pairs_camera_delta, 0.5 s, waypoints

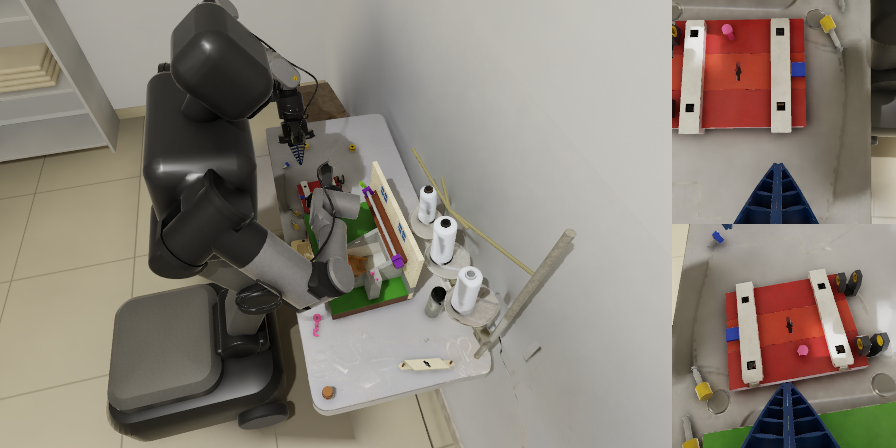R -40 -73 1309, -14 -9 99, 99 -9 13, 0. L -126 -219 1404, 15 90 41, -96 23 -16, 0. Camera 1085, 0 -59 -80

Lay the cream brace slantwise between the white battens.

R: position x=+56 y=+34 z=-142 rotation rx=-10.8 ry=+5.5 rz=+19.4 grip=+45 | L: position x=-1 y=-16 z=-18 rotation rx=+0.4 ry=+0.0 rz=+0.2
